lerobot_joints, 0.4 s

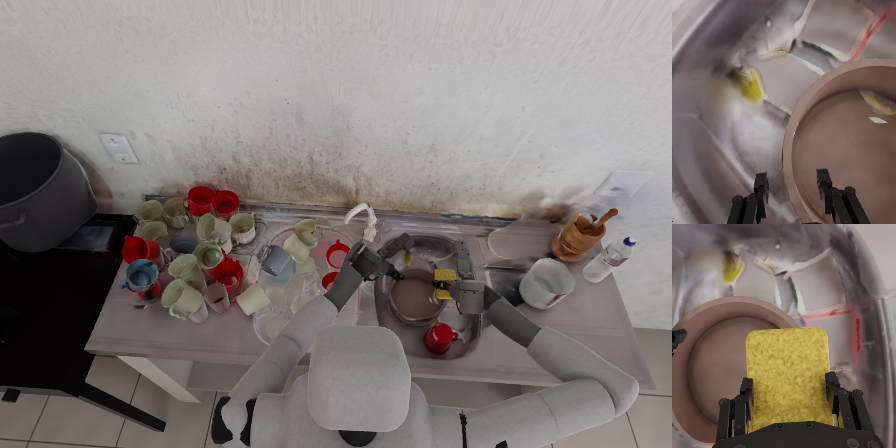R joints 92 71 -109 -113 121 27 -46, 480 -287 181, 57 0 -82, 4 -100 2, 58. L joints -47 -11 38 -54 -12 61 -17, 553 -142 97, 35 -48 -80, -72 -68 9, 42. Camera -117 42 1316, 57 2 -82, 7 -100 2
{"right_j1.pos": 92.0, "right_j2.pos": 71.1, "right_j3.pos": -109.2, "right_j4.pos": -113.2, "right_j5.pos": 121.5, "right_j6.pos": 27.4, "right_j7.pos": -46.0, "right_grip.pos": 81, "left_j1.pos": -46.5, "left_j2.pos": -10.9, "left_j3.pos": 38.5, "left_j4.pos": -54.4, "left_j5.pos": -12.5, "left_j6.pos": 61.4, "left_j7.pos": -17.3, "left_grip.pos": 57}

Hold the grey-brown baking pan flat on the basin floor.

{"right_j1.pos": 92.4, "right_j2.pos": 69.9, "right_j3.pos": -108.6, "right_j4.pos": -110.5, "right_j5.pos": 126.4, "right_j6.pos": 28.3, "right_j7.pos": -47.5, "right_grip.pos": 66, "left_j1.pos": -47.4, "left_j2.pos": -9.9, "left_j3.pos": 40.3, "left_j4.pos": -53.9, "left_j5.pos": -15.9, "left_j6.pos": 60.9, "left_j7.pos": -16.0, "left_grip.pos": 57}
